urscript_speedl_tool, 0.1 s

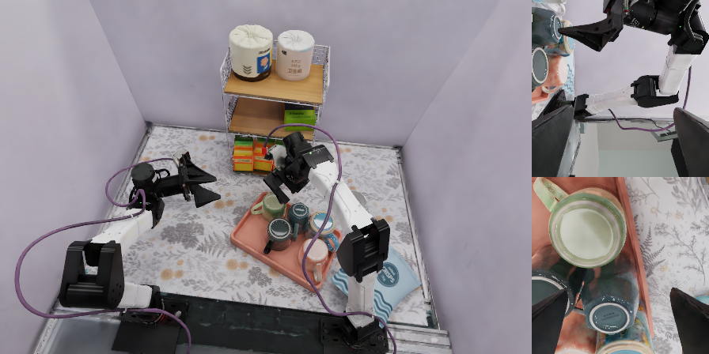R 100 798 489, -28 92 28, 69 -1 72, 90. L -132 701 440, 96 0 27, -1 -100 2, 90. Camera 968, 2 83 56, 100 -3 0

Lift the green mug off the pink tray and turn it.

speedl(in_tool([0.025, -0.058, 0.070, 0.09, -0.02, -0.12]), a=5) # right
rq_move(0) # right
speedl(in_tool([0.000, 0.000, 0.000, 0.00, 0.00, 0.00]), a=5) # left
rq_move(0) # left
